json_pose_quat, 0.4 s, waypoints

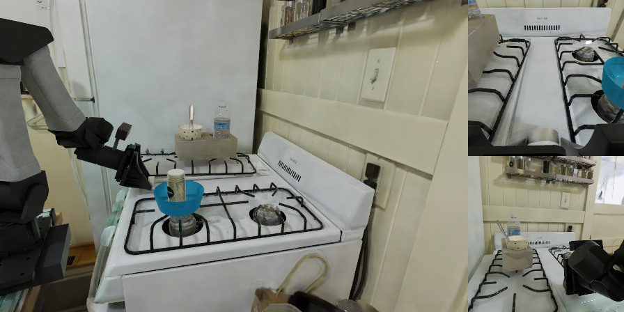R 262 169 49, 90 -20 -38, -21 -98 0, 48. Camera 175 -539 367, 44 84 -31, 89 -45 4
{"arm": {"position": [0.262, 0.169, 0.049], "rotation": [0.062, 0.826, -0.088, 0.554], "gripper": 0.048}}

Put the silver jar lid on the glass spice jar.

{"arm": {"position": [0.262, 0.169, 0.050], "rotation": [0.060, 0.825, -0.090, 0.555], "gripper": 0.000}}
